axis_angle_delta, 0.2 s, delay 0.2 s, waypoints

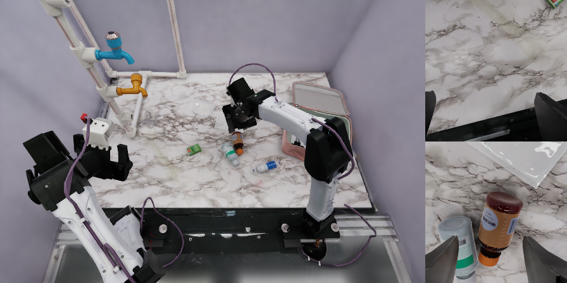R 374 -61 100, 38 19 -90, 33 -94 -6, 59. L 161 326 263, 74 -20 -64, -26 -97 1, 89. Camera -110 44 852, 49 -1 -87, -1 -100 0

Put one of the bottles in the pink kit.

right position: -0.7 -1.1 -3.7; rotation: -0.18 0.04 -0.98 14.7; gripper: 5.8
left position: 0.0 0.0 0.0; rotation: -0.14 0.47 0.87 0.4
